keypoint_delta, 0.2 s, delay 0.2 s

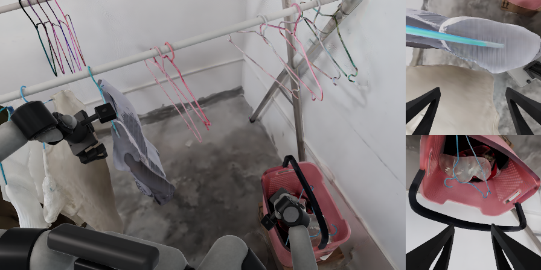R 213 1025 430, 36 90 27, -60 0 80, 49. L -368 614 469, 10 94 31, 52 22 -82, 89. Camera 1779, -9 79 61, 99 11 0

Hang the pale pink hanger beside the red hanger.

R475430518490498556444496517 L500500500
